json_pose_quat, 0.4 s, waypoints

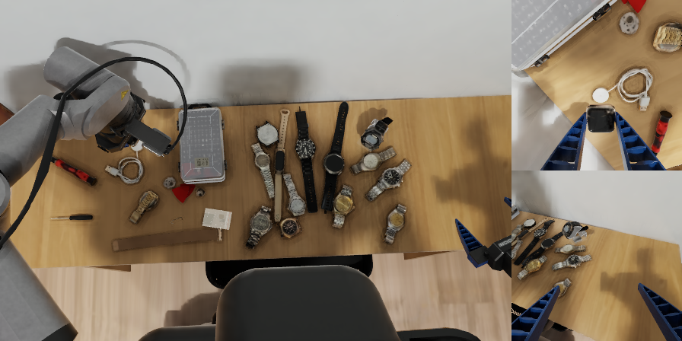R 242 -424 160, 76 28 -59, 35 -94 0, 101. L 457 261 71, 0 0 -100, -86 51 0, 34. Camera 132 8 1050, 23 -1 -97, -5 -100 0
{"right": {"position": [0.242, -0.424, 0.160], "rotation": [0.082, -0.876, -0.157, -0.448], "gripper": 0.101}, "left": {"position": [0.457, 0.261, 0.071], "rotation": [0.001, -0.496, 0.868, -0.002], "gripper": 0.034}}

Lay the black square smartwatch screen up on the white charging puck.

{"left": {"position": [0.458, 0.261, 0.037], "rotation": [0.001, -0.498, 0.867, -0.003], "gripper": 0.024}}
